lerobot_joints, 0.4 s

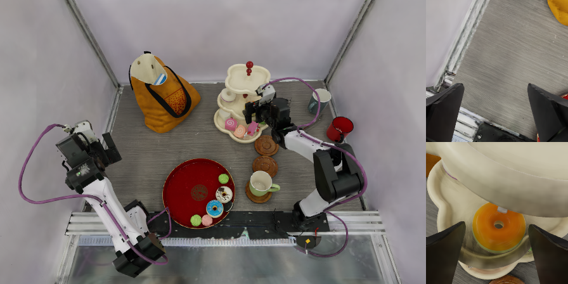R joints 17 90 49 24 -8 -3, 437 -141 173, 86 42 -28, 44 -90 0, 80. L joints 38 43 59 -56 10 9, 179 416 245, 69 33 -64, 42 -91 0, 84. Camera -185 -6 963, 50 4 -86, 1 -100 -4
{"right_j1.pos": 17.2, "right_j2.pos": 89.8, "right_j3.pos": 49.1, "right_j4.pos": 24.3, "right_j5.pos": -7.8, "right_j6.pos": -2.7, "right_grip.pos": 93, "left_j1.pos": 38.1, "left_j2.pos": 43.0, "left_j3.pos": 58.7, "left_j4.pos": -56.0, "left_j5.pos": 9.8, "left_j6.pos": 8.7, "left_grip.pos": 97}

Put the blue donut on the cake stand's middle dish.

{"right_j1.pos": 16.7, "right_j2.pos": 85.4, "right_j3.pos": 47.9, "right_j4.pos": 20.1, "right_j5.pos": -8.2, "right_j6.pos": -2.6, "right_grip.pos": 93, "left_j1.pos": 35.0, "left_j2.pos": 39.5, "left_j3.pos": 55.9, "left_j4.pos": -57.3, "left_j5.pos": 12.7, "left_j6.pos": 11.2, "left_grip.pos": 97}
